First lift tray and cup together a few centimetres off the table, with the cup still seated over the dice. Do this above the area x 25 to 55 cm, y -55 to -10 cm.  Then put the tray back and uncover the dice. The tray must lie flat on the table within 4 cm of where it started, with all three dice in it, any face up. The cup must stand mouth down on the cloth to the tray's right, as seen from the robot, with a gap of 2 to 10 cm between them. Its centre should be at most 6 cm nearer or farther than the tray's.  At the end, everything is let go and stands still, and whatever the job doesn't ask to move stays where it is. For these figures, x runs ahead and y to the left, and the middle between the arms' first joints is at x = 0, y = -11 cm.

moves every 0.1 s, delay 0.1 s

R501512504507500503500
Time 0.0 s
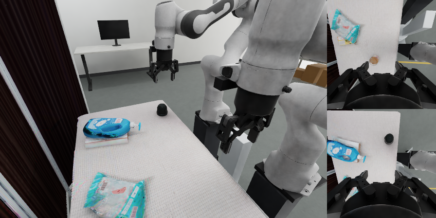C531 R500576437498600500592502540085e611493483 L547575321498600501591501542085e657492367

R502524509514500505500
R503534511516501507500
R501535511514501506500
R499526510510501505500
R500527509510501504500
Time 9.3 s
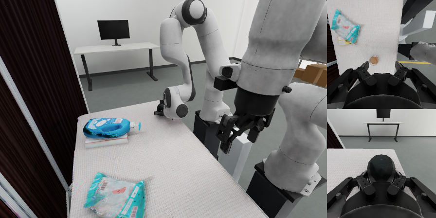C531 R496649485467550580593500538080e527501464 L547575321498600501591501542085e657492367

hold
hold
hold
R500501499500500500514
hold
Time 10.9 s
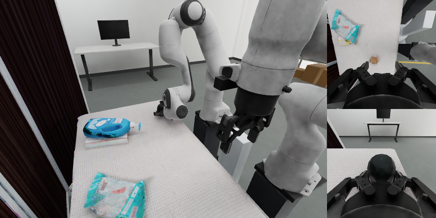C531 R495649485467550580592500538085e526502464 L547575321498600501591501542085e657492367

R500484501
R500485501
R501492501
hold
R501502500
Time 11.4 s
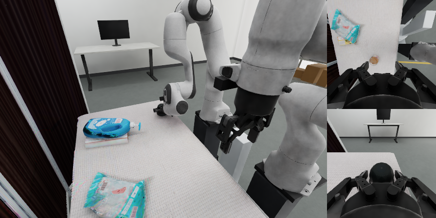C531 R495643486467549580592500538085e533497463 L547575321498600501591501542085e657492367

hold
hold
hold
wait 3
R500500500500500500460
R500500500500500500460
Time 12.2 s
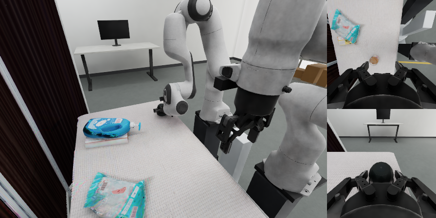C531 R495643486467550580593500538084e533497464 L547575321498600501591501542085e657492367

R500500500500500500460
R500500500500500500460
R500500500499500500460
R500500500499500500460
R500500500500500500460
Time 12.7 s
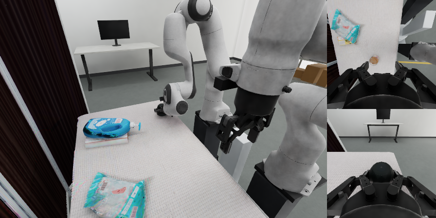C531 R495643486467550580593500538070e533497464 L547575321498600501591501542085e657492367

hold
hold
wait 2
R500495500
R500490500
R500480501
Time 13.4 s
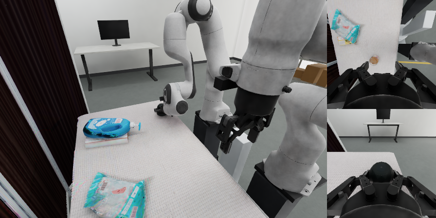C531 R495643486467550580593500538070e534496464 L547575321498600501591501542085e657492367

R500475502
R496479514
R491487526
R488497535
R486501535
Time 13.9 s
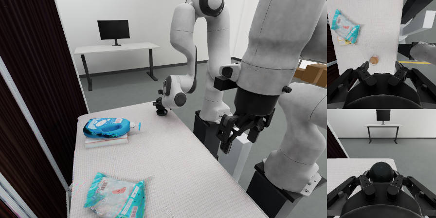C531 R492634493467549580593500538070e545491465 L547575321498600501591501542085e657492367

R491501520
R491501521
R489501526
R491501524
R493508519
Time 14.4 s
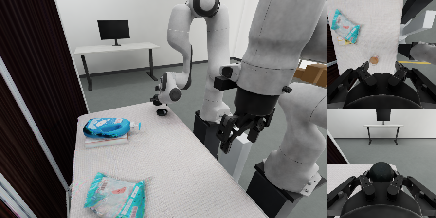C531 R487634506467550580593500538070e543491470 L547575321498600501591501542085e657492367

R493511512
R493512516
R496513512
R497511503
R499510499
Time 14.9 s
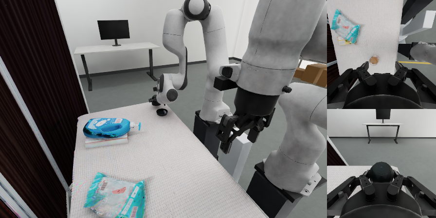C531 R484640513467550580593500538070e537495475 L547575321498600501591501542085e657492367

R499508500
R499506502
R500505501
R500506501
R499506501
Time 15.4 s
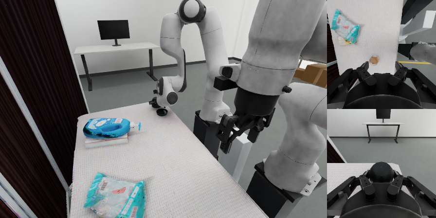C531 R484644513467550580593500538070e532498476 L547575321498600501591501542085e657492367

R499505501
R499502501
hold
hold
hold
R500501500499500499515
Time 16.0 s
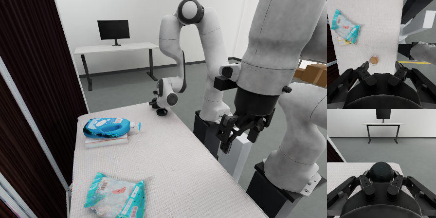C531 R484645513467550580593500538070e530499476 L547575321498600501591501542085e657492367

R500501500499500499515
R500501500499500500515
R500500501500500500510
hold
hold
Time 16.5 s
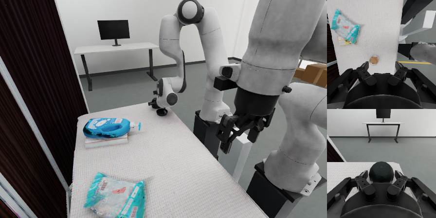C531 R484646513467550580593500538085e531498476 L547575321498600501591501542085e657492367

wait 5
R502492494
R504484489
R508472480
R511466475
R512464474
R512464474
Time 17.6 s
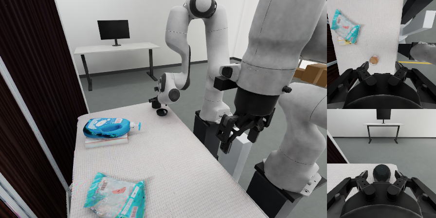C531 R487634505467550580592500538085e543492470 L547575321498600501591501542085e657492367

R510471479
R509476482
R506489491
R503497497
R501502501
